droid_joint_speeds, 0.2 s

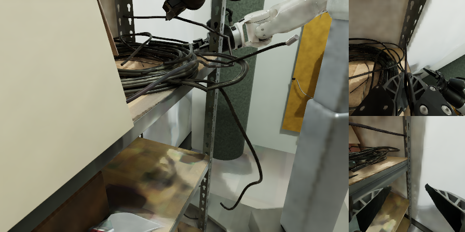R joints -124 -93 97 -99 0 -9 8, 362 -230 -34, 96 1 -29, -1 -100 -4, 78. L joints 74 -71 -53 -106 -44 56 -1, 416 -90 96, 38 -70 -60, -70 -64 31, 6. Camera 471 585 170, -8 -88 -46, -100 9 -1

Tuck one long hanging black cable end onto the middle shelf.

[0.00, 0.00, 0.00, 0.00, 0.00, 0.00, 0.00, 0.00, 0.00, -0.01, 0.01, 0.01, 0.01, -0.01, 0.00, 1.00]
